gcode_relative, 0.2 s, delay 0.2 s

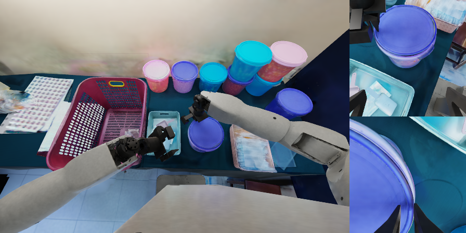R 480 -69 211, 0 0 -100, 86 51 0, 15. L 308 74 342, 30 -68 -67, -91 -41 1, 90. Base. Head 0 63. Camera 160 59 893, 44 0 -90, 0 -100 0

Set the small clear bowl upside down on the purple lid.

T1 G91 G1 X4.6 Y-0.6 Z10.8 A0.1 B-0.6 C0.1 S15.3
T2 G91 G1 X0.0 Y0.0 Z0.0 A0.0 B0.0 C0.0 S90.0
